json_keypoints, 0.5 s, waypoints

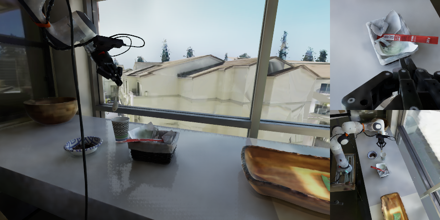R 511 68 295, -2 -69 -72, -100 7 -4, 6. Camera -7 -470 343, 84 49 -23, 51 -86 1
{"arm": {"points": [513.7, 150.6, 382.0, 524.6, 66.7, 295.9, 498.2, 68.4, 294.9]}}

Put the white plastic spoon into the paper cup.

{"arm": {"points": [539.5, 164.7, 362.9, 549.1, 72.7, 285.7, 529.1, 72.9, 285.7]}}
